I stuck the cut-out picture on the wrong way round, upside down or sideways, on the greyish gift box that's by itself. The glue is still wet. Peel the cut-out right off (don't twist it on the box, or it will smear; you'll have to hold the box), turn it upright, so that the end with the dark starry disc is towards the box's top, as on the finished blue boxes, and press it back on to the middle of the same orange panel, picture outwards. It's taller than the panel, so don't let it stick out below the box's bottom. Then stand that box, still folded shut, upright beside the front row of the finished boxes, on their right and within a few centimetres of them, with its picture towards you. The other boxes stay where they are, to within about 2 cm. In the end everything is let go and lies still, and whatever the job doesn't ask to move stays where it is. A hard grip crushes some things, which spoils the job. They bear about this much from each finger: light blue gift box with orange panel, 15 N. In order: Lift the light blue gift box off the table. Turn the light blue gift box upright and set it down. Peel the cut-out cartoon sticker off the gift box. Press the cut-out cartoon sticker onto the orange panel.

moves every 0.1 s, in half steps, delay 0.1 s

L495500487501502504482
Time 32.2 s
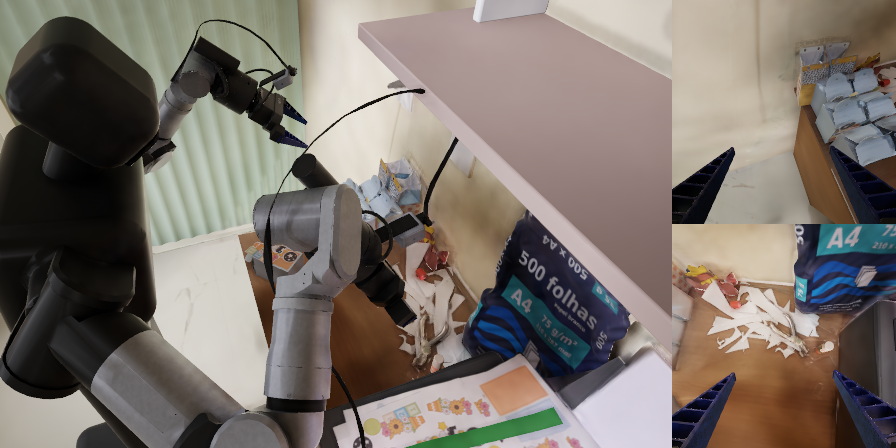C544 R529654368551581528546501411104e483624296 L485655494582557506506501400103e383657488

L492500473503502508482
L489500453505504513490
L485500442508506516500
L485500435508508516500e508444535
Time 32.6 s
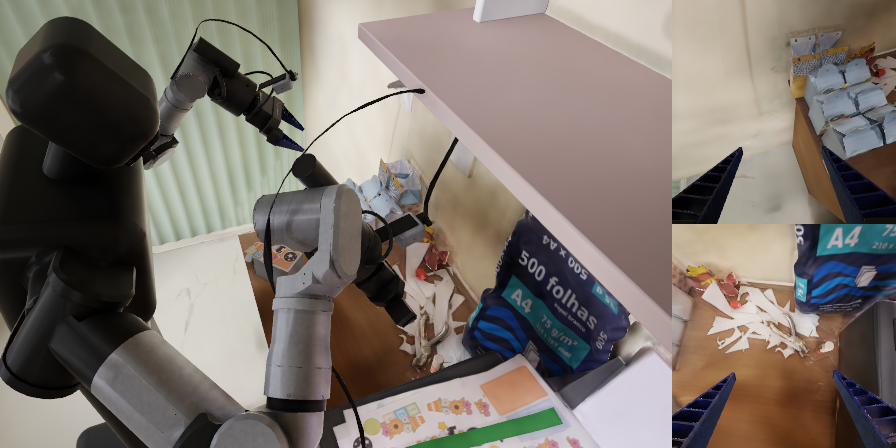C544 R529654368551581528546501411104e483624296 L483656488578562506505503400086e385655489

L485502433508508516500e508432540
L483508436508508516500
L485508435506508517500
L489508434506508517500e540432524
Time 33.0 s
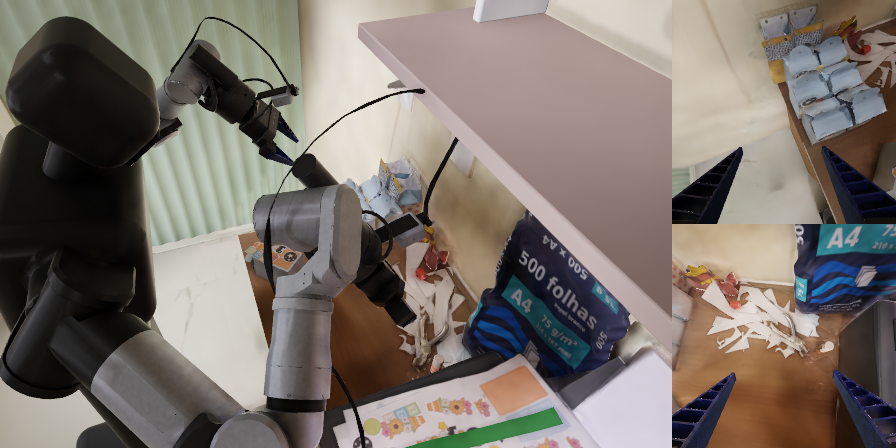C544 R529654368551581528546501411104e483624296 L479657473569572505499508400086e390643496

L492510435508510516500e542422523
L488514438509510518500
L490514436507508519500
L493516434504508518500e569458492
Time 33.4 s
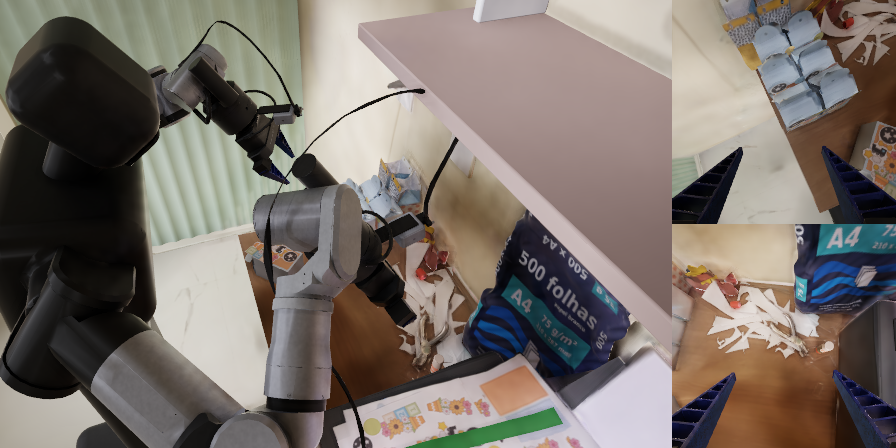C544 R529654368551581528546501411104e483624296 L477660460559580505492512401086e401632499

L496518436504510518500e566456489
L495520440506510517500
L497522437504510518500
L497524437504508518500e567478467
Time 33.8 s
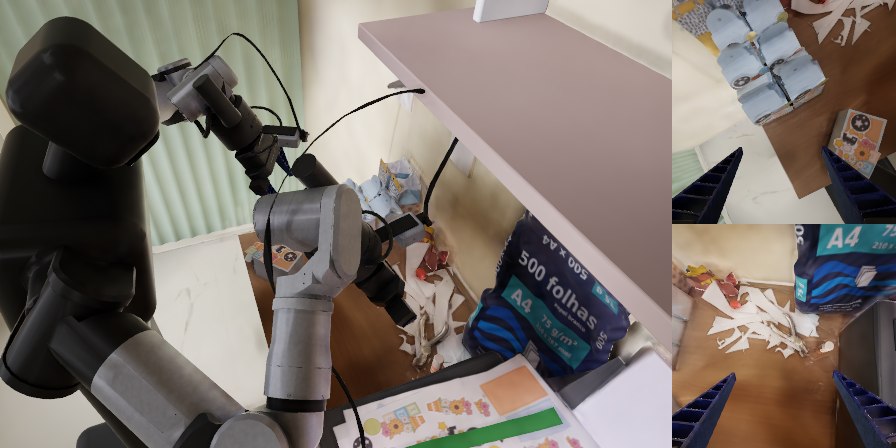C544 R529654368551581528546501411104e483624296 L475664447549587504484514402086e416626495

L497524439504508518500e561470468
L501526442504510516500
L501528442504510516500
L500528447502508518500e550482461
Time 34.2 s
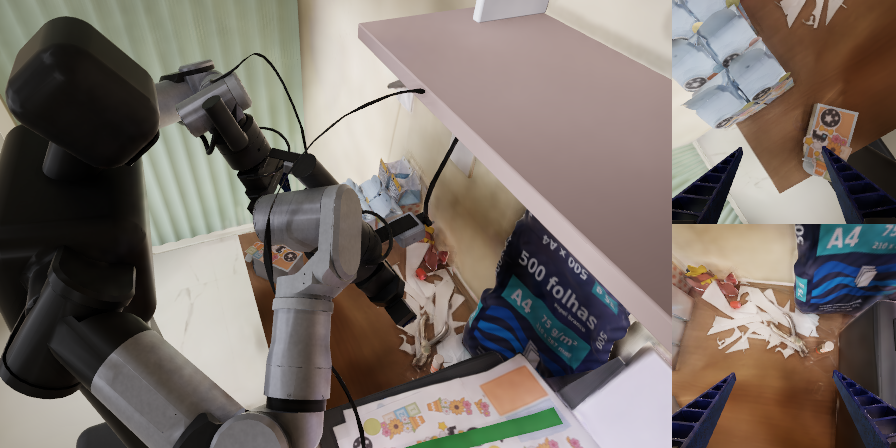C544 R529654368551581528546501411104e483624296 L475668436539592504477514404086e427623488

L502526453502508518500e541472466
L505514477503504509500
L502508487501504508500
L500508487500506513500e511470490
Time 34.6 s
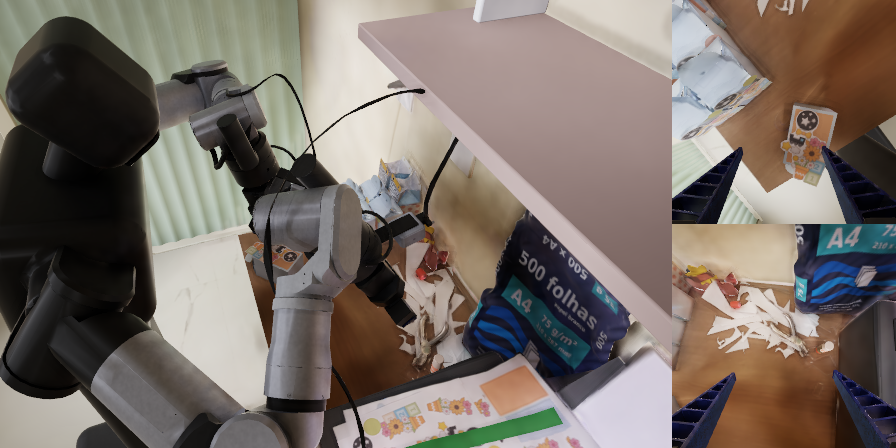C544 R529654368551581528546501411104e483624296 L475673427529596503470512405086e436620481

L501508485501508515500e515462488
L505506492503506514500
L502508489501506515500
L502510487502508516500e517474481
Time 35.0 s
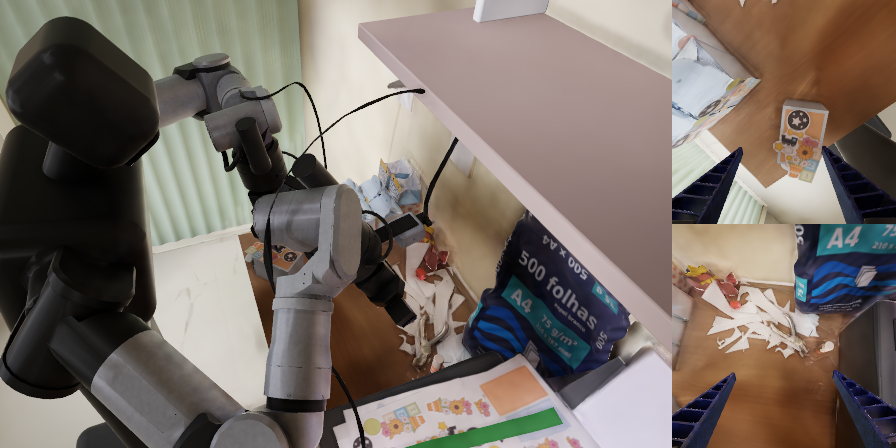C544 R529654368551581528546501411104e483624296 L475675424519598503464509407086e439616478

L502510487502508516500e515466482
L504508488501506515500
L501506491501504508500
L500504494500504506500e505474490
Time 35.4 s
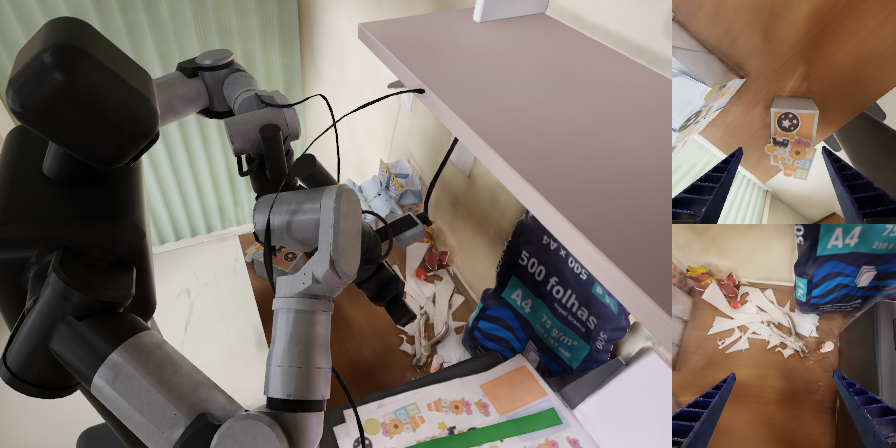C544 R529654368551581528546501411104e483624296 L475677421509600502458506409086e442612475

L500504494499506509500e507468489
L506504498501504508500
L504506494501504508500
L501506491501504508500
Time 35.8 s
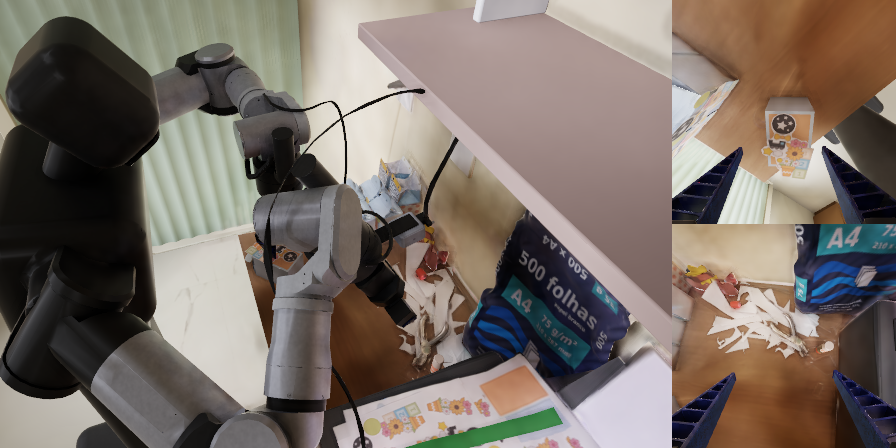C544 R529654368551581528546501411104e483624296 L475678420502600502454503411086e443608472

L499506492500504511500e508480482
L500504494500502506500e506474487
L504500501
hold
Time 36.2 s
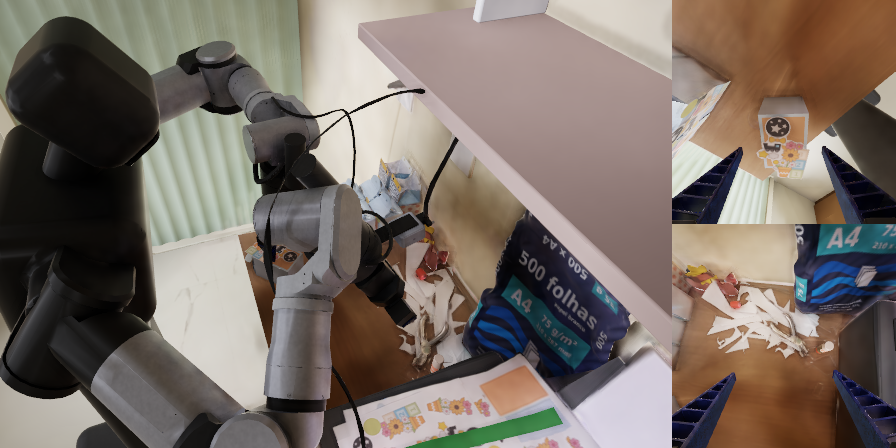C544 R529654368551581528546501411104e483624296 L475679418497600502452500412086e445606469

hold
hold
L497526499
L493550498499500503500
L492540501
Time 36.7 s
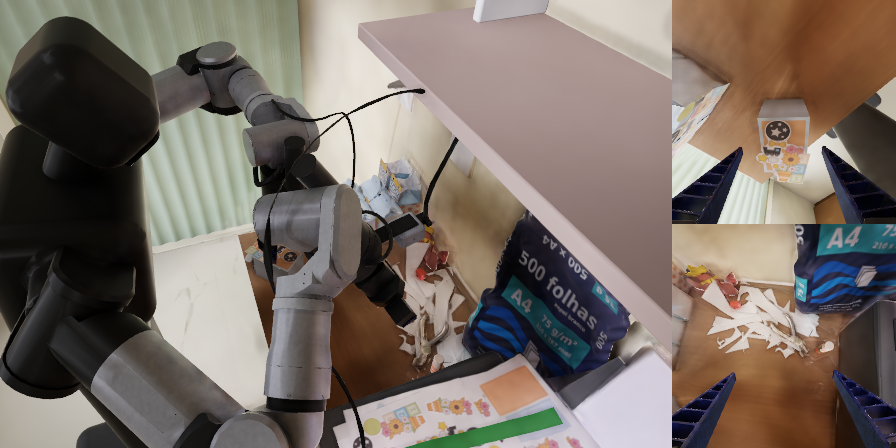C544 R529654368551581528546501411104e483624296 L475682418498600502453500412086e445607469

L496526501
L500526500
L497526499500502500495
L497520499500502500495
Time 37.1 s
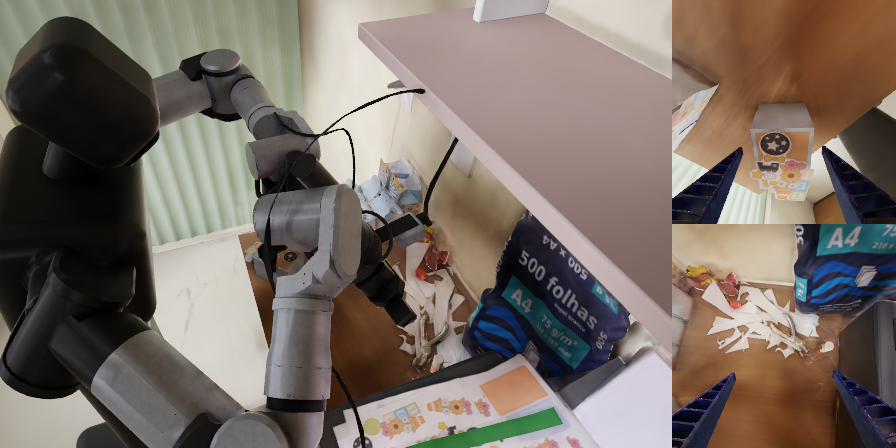C544 R529654368551581528546501411104e483624296 L474687418497600501453500412086e445610470

L498518501500500500495e501500497
L498518501500500500495e501500497
L501516502
L501518502
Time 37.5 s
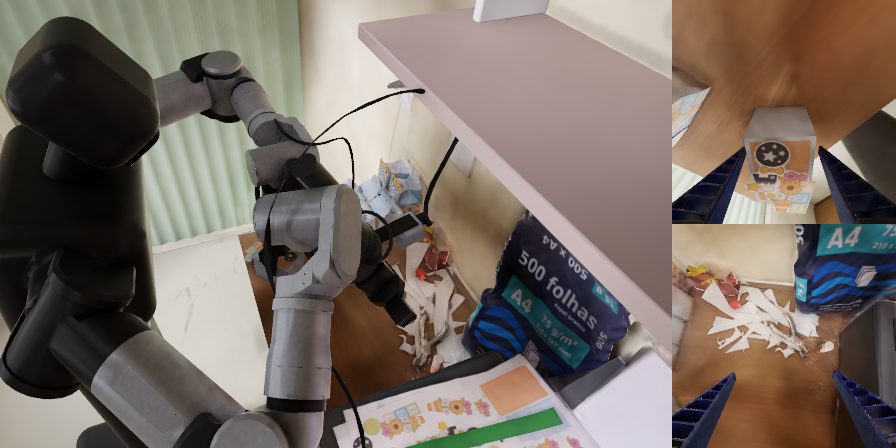C544 R529654368551581528546501411104e483624296 L474691418496600501452499412079e445611470

L500512500
L499510498
L499512498
L500512500
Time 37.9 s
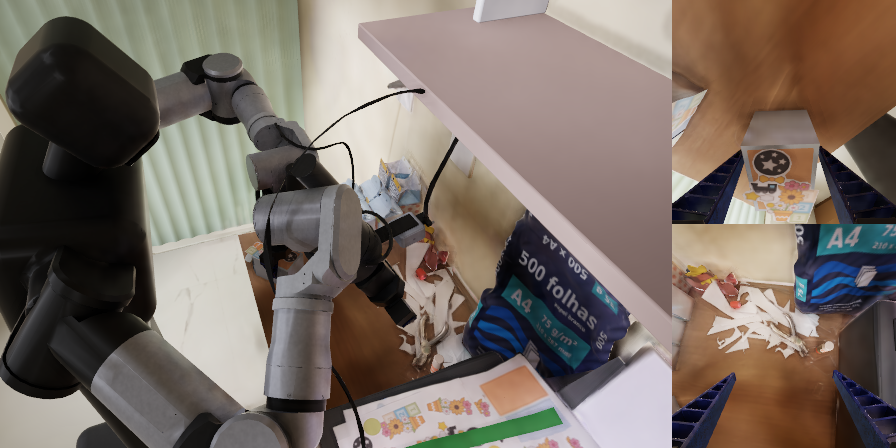C544 R529654368551581528546501411104e483624296 L474694418497600501452499412078e445613469

L500512500
L500512500
L500512500
L500508500
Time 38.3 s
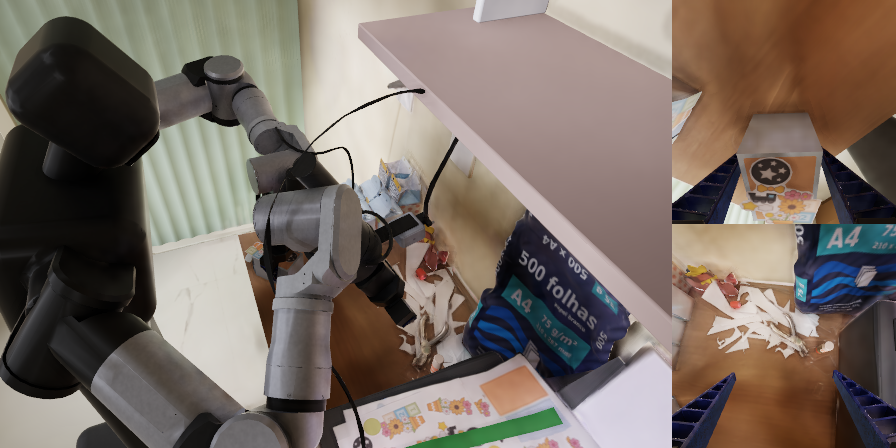C544 R529654368551581528546501411104e483624296 L474696418497600501452499412078e445614469

L500504500
hold
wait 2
L500502500500500500495
L500502500500500500495
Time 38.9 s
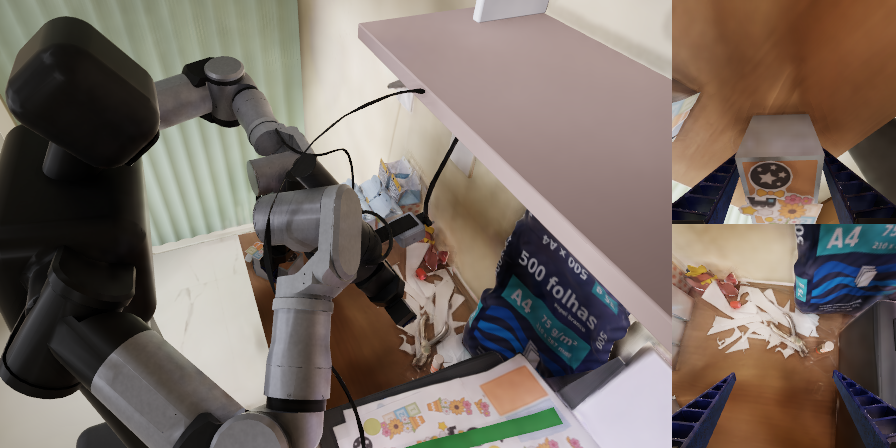C544 R529654368551581528546501411104e483624296 L474697418497600501452500412077e445614469

L500500500500500500495
L502500499500500500495
L502500499500500500495
L500500500500500500495
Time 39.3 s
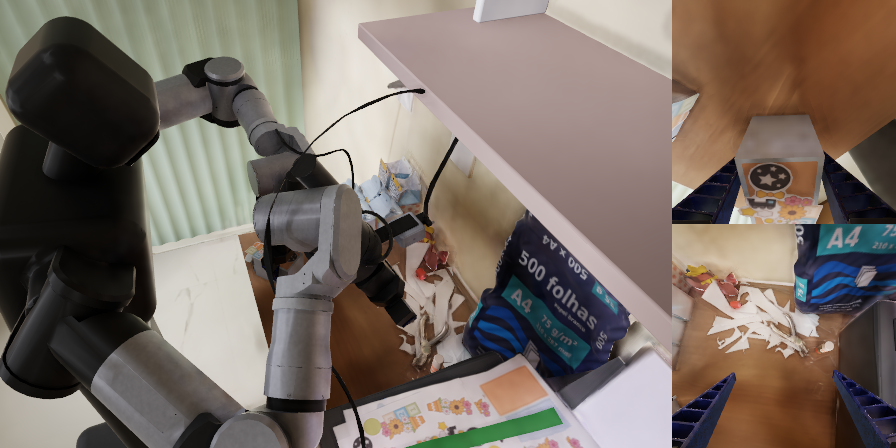C544 R529654368551581528546501411104e483624296 L474697418497600501452499412070e445614469

L500500500500500500495
L500500500500500500495
L500500500500500500495
L500500500500500500495
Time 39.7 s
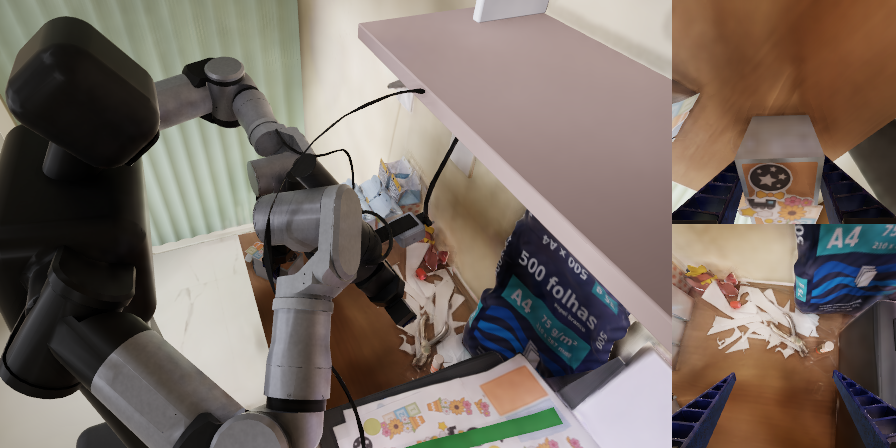C544 R529654368551581528546501411104e483624296 L474697418497600501452499412065e445614469

L500500500500500500495
L500500500500500500495
L500500500500500500495
R496498501506504504482 L500494500500500500508
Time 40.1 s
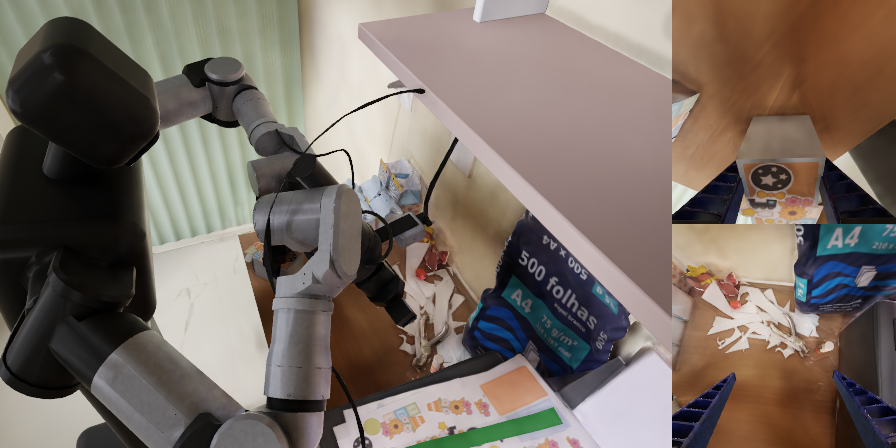C544 R529654368551581528546501411104e483624296 L474697418497600501452499412062e445614469

R492498503510508509482 L500488500
R487494505517516513490e493476481 L500480500
R481494507521520518500e488470472 L503474501499496498500
R482494504519520519500 L508472497499484496500
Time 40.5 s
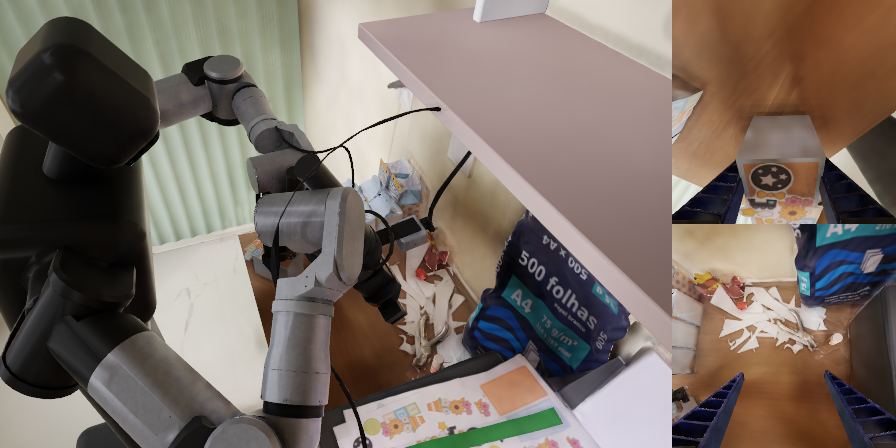C544 R527654369548582531540511409086e483623295 L474695418496600501452499412062e445613469

R483494506522520520500 L511474496499474496500
R483492506523522522500e489486481 L513474495497470497500
R483492506521522522500e488480479 L515476495494466496500
R485492505520522520500 L515476495494464496500
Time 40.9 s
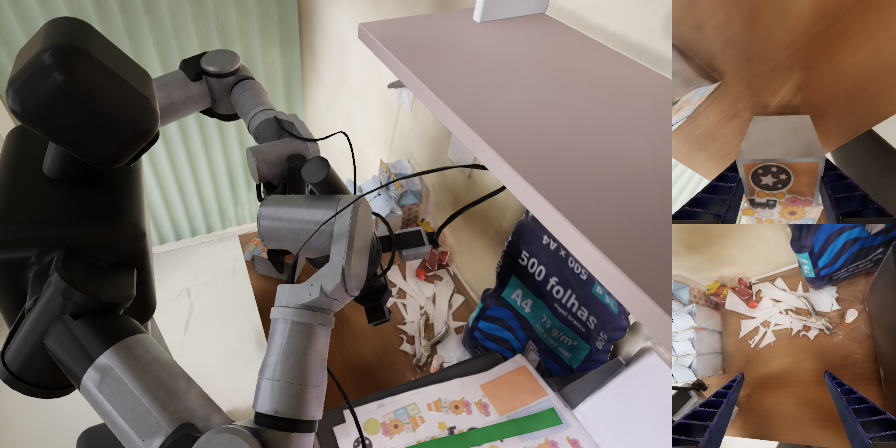C544 R522652371539584538520533408086e480620290 L476690417499600499471499404062e445610470

R483494506520522520500 L514476493495464498500
R483492506520522520500 L516476492493464498500
R484492508518522521500 L517476494493464498500
R486492507519522523500 L517476494493464498500e495506508
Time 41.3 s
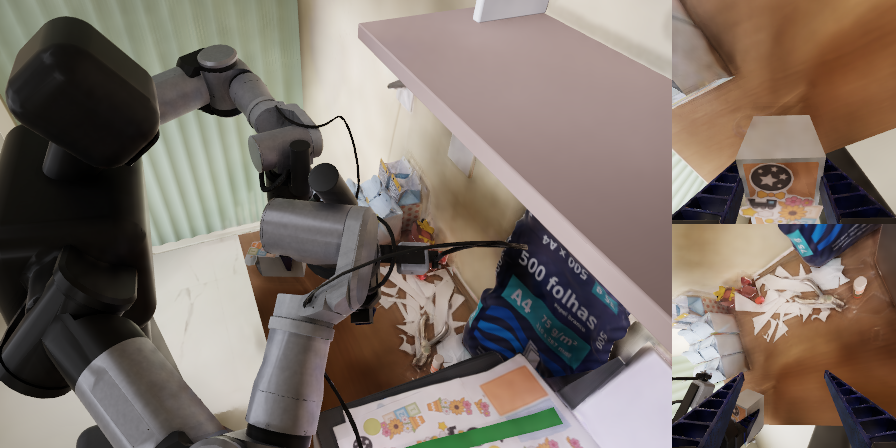C544 R518651372533583544499547412086e478620288 L479685416501600495497495400062e444609472

R484492508519522523500e488500485 L517476494491464499500e495508508
R484494508519522523500e488500485 L515478495490464502500
R485494505516522522500 L515476495490464502500
R483494506517522524500 L517476494491466503500
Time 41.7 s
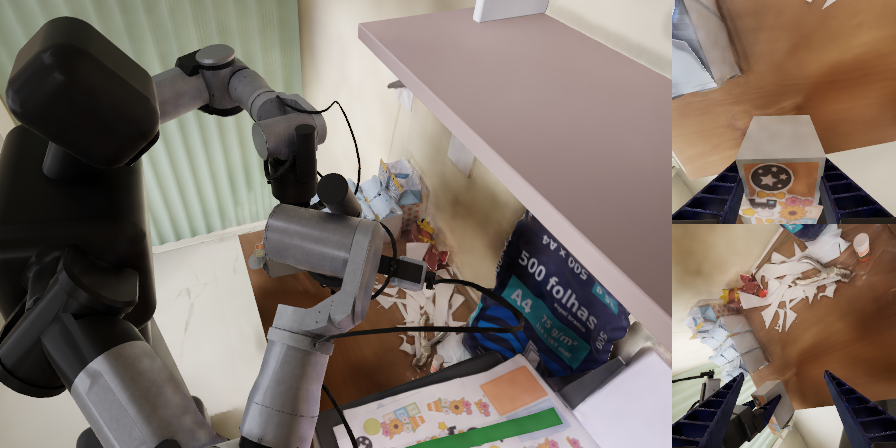C544 R515649374527582550479556420086e477621286 L481681415503600491521490403062e443609473

R484492508517522524500 L517476494491466503500
R486492507517522524500 L517476494489464504500
R484492508517522524500 L515476495489466504500
R482492509515522524500 L516476496489466506500
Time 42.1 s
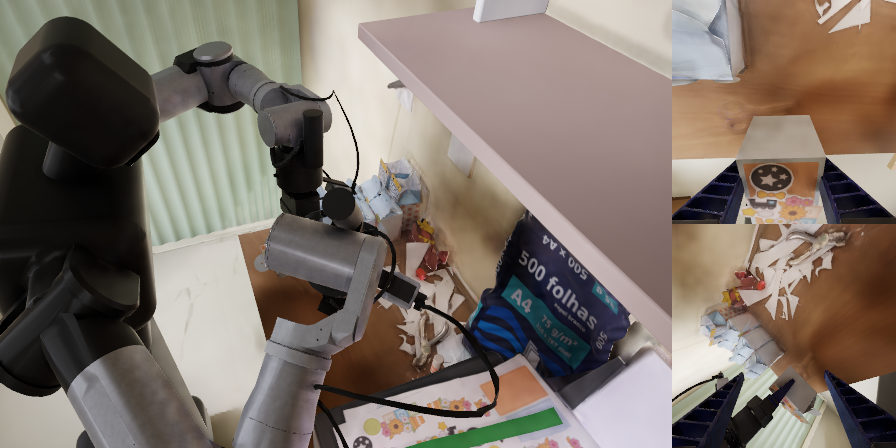C544 R511648376521580556456559432086e475622284 L484677413503599485545485412062e442608474

R482492509515520524500 L515476495488466507500
R483492511517520524500 L517476494488466507500
R483494511518522526500 L517476494488466509500
R482494509516520526500 L517476494487466511500
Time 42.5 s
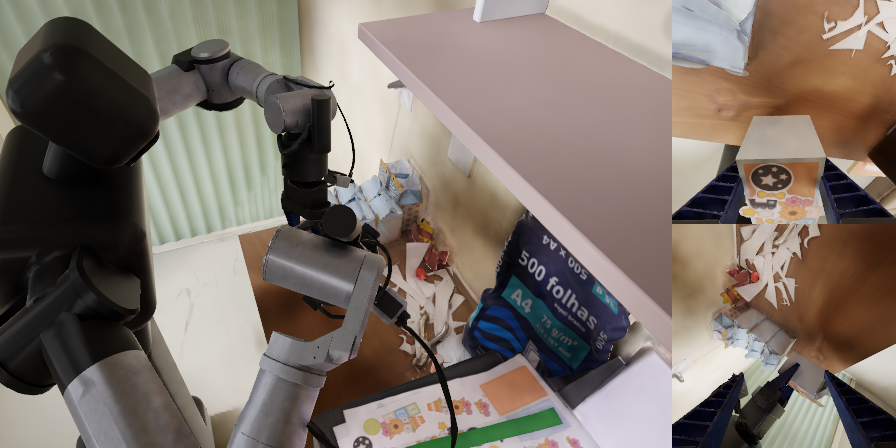C544 R507646378516576563433555450086e472625281 L487672412503597477569481430062e441608475

R484494508515520524500 L518474496486466509500e499510503
R491496505509512514500 L512484498493480505500e499510503
R489496506507510514500 L508488499494482506500
R486492509512514521500 L509484497491476510500
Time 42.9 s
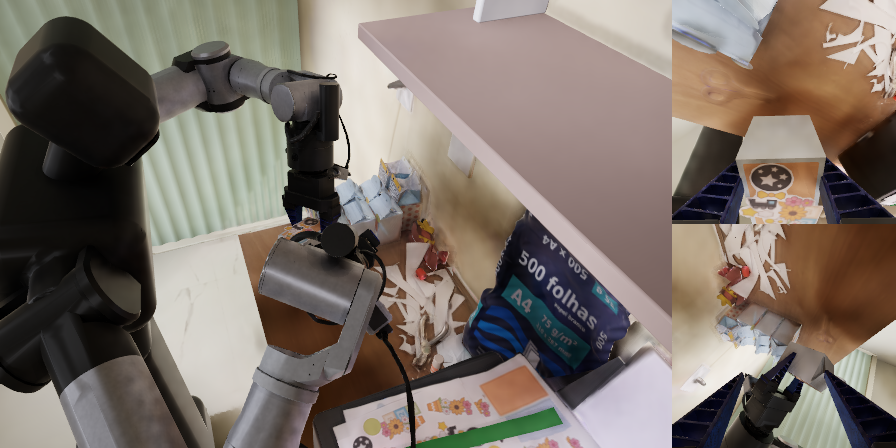C544 R505645379513573568420548464086e469628280 L490668411502595470582481446062e441609476

R489494506510510516500 L509486497492482507500
R489496506510512516500 L510486498494484506500
R486494509512516521500 L509486497492480507500
R489496506507510514500 L507488495493486505500
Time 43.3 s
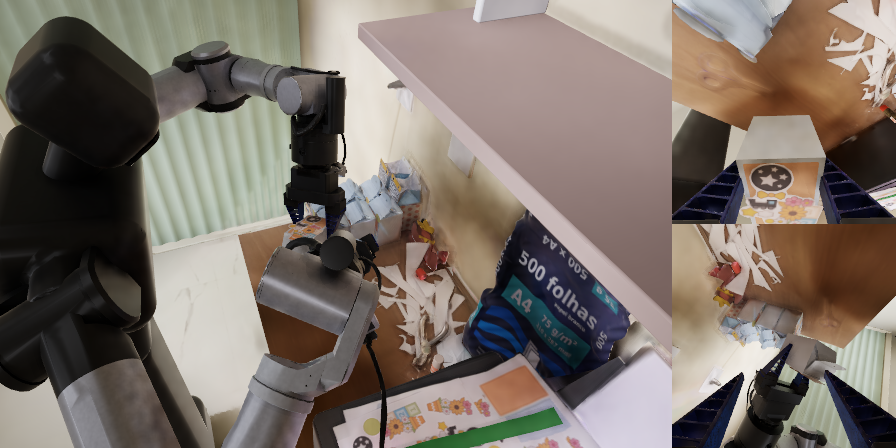C544 R503644380510569571412540474086e468629279 L492666411501594466589484458062e441609476

R493496505506508511500 L506488498494488506500
R491496505509508514500 L508488497493484509500
R492498503505504509500 L506492498495490504500
R495496504505506509500 L503492497497492503500
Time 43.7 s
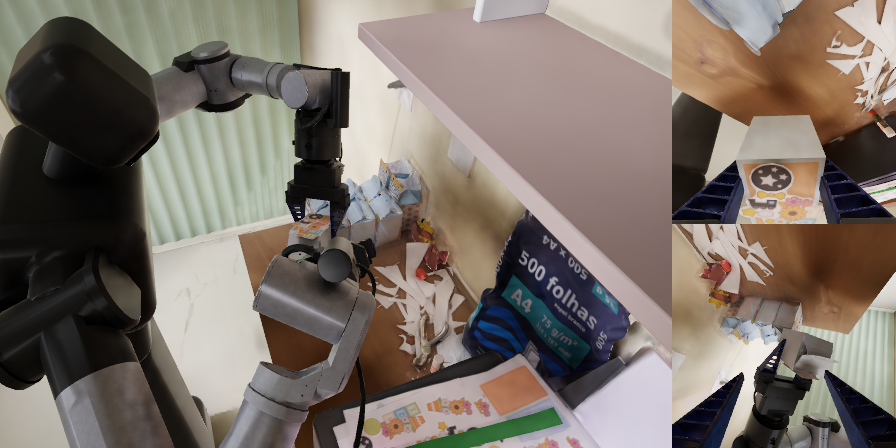C544 R501644382508566575407531482086e466631278 L493664410501593462594487469062e441609476

R493494505507508512500 L503490497496488506500
R492498503505506507500 L504492499495492504500
R495498504505506507500 L504492499495494504500
R493496505506508511500 L506490498495490504500
